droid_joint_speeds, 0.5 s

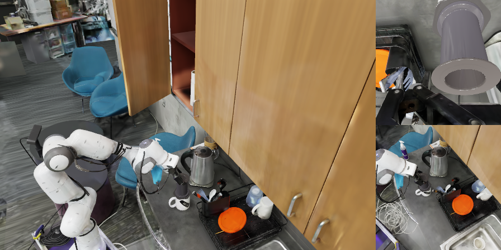R joints -50 -19 33 -148 2 163 12, 514 -181 221, 43 -30 -85, 51 86 -5, 88. Camera -252 -939 1341, 60 56 -57, 68 -73 0

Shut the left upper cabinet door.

[0.11, -0.16, -0.11, 0.05, 0.09, -0.20, -0.09, 0.00]
